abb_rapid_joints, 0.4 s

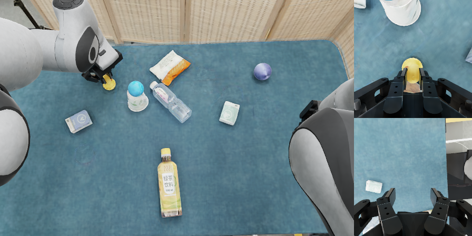R joints 3 -41 -3 -152 -2 111 48, 332 -252 317, -1 0 -100, -100 3 1, 60. L joints 9 29 -6 -114 4 142 82, 610 278 72, 0 0 -100, -80 60 0, 20. Camera 166 -6 836, 38 3 -93, 8 -100 0
T_ROB_R: MoveAbsJ [3.0,-40.7,-3.1,-151.7,-2.1,110.8,48.2], vmax, fine, tool0;
T_ROB_R: g_MoveTo 59.8;
T_ROB_L: MoveAbsJ [8.5,28.6,-6.1,-113.6,4.3,141.9,81.6], vmax, fine, tool0;
T_ROB_L: g_MoveTo 20.0;

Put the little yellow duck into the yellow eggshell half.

T_ROB_R: g_MoveTo 59.9;
T_ROB_L: MoveAbsJ [8.5,30.0,-6.0,-113.4,4.7,143.0,81.3], vmax, fine, tool0;
T_ROB_L: g_MoveTo 0.0;
